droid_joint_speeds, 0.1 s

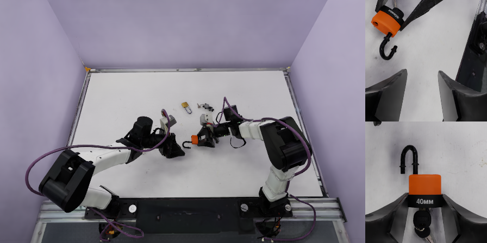R joints 20 105 47 3 -60 -49, 289 -55 51, -3 92 -40, 100 2 -2, 46. L joints -32 81 32 16 42 -15, 215 29 110, 17 -90 -41, -73 -39 56, 43. Camera -156 7 953, 51 1 -86, 0 -100 -2

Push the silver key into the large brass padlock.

[0.13, 0.18, 0.37, -0.12, 0.29, 0.23, 0.99, 0.04, -0.13, -0.02, -0.12, -0.06, 0.08, 0.51]
